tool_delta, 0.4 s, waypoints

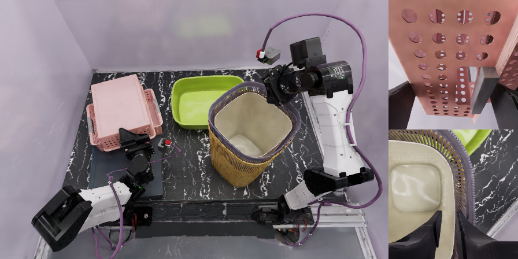R 234 600 476, -34 78 53, 76 -11 64, 19. L -274 786 441, -31 0 95, 0 100 0, 92. Camera 951, -2 86 51, 100 2 0

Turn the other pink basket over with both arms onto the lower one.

R482502532500500499499 L500500500500500500501
